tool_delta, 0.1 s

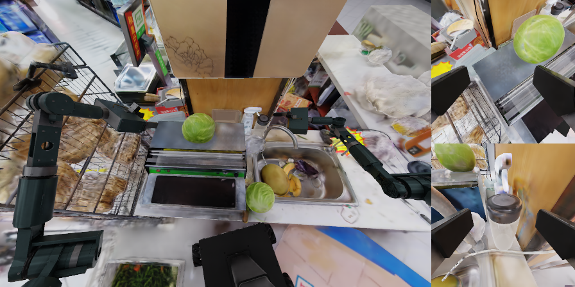R 319 627 521, -90 31 30, 32 0 95, 79. L -290 445 379, 38 79 49, 79 0 -61, 79. Base. Camera 806, -2 86 51, 100 3 0

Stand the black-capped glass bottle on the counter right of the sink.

R500501505499500500501 L500500500500500500501 B500500500
